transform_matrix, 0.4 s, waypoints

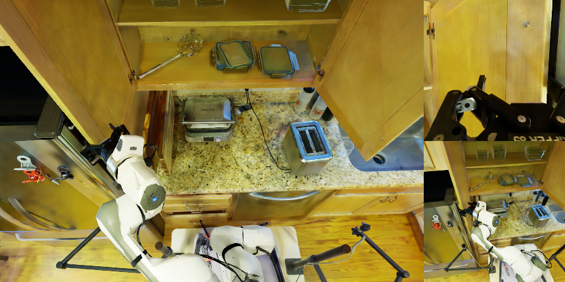R 479 -273 714, 64 -73 -26, 75 66 1, 83. Camera 126 175 1414, -1 -51 -86, -100 3 0
matrix: -0.167 0.752 0.638 0.479 0.200 0.659 -0.725 -0.273 -0.966 0.006 -0.260 0.714; gripper: 0.083

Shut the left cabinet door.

matrix: -0.164 0.750 0.641 0.460 0.197 0.661 -0.724 -0.278 -0.967 0.008 -0.256 0.717
